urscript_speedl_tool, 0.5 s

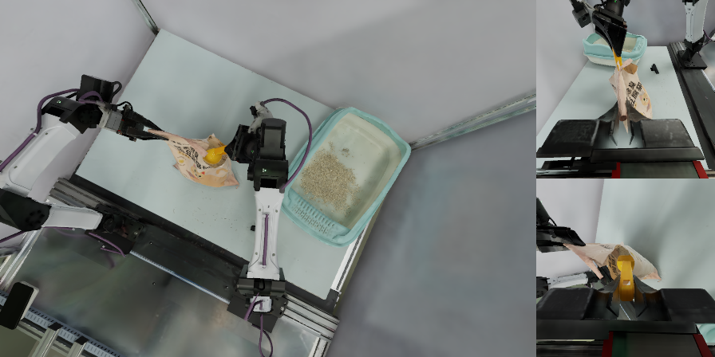R -105 668 167, -62 60 50, 72 69 8, 21. L -305 655 204, 95 11 -28, -29 9 -95, 11. Camera 907, 1 99 11, 100 -1 0

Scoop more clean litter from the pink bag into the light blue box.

speedl(in_tool([-0.001, -0.001, 0.001, 0.01, 0.00, 0.00]), a=5) # right
rq_move(255) # right
speedl(in_tool([0.000, 0.000, 0.000, 0.00, 0.00, 0.00]), a=5) # left
rq_move(255) # left
